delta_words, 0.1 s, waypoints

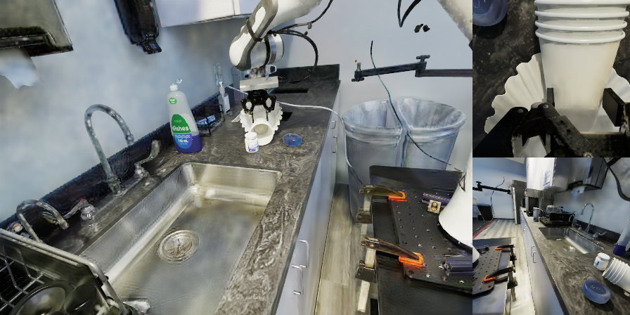R 49 350 974, 0 100 1, -100 0 6, 55. Camera 569, -6 46 88, 99 14 0

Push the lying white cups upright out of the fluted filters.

R right 5 down 12 away 24 tipnear 1 ccw 1 close 1
